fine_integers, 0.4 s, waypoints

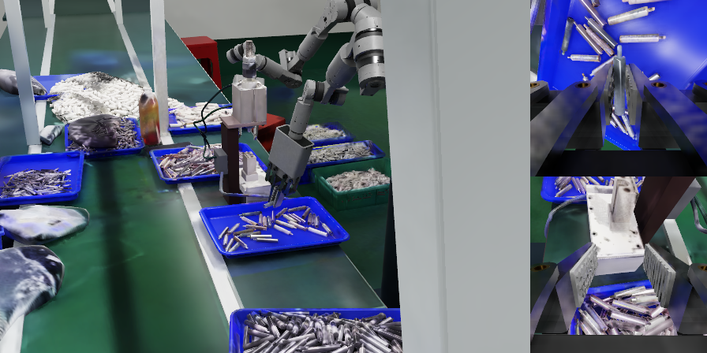R 419 -223 156, 22 73 -65, 97 -13 18, 42. L 447 163 113, 17 -24 -96, -45 84 -29, 10. Camera 901 1625 851, -26 -88 -40, -96 28 0
41903,-22292,15578,-18341,-17446,-10089,4205,44690,16272,11328,-7434,29129,-4262,974

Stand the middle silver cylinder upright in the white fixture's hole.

42248,-17328,16758,-15941,-12407,-13189,4432,43665,11936,13751,-11868,27369,-7369,0
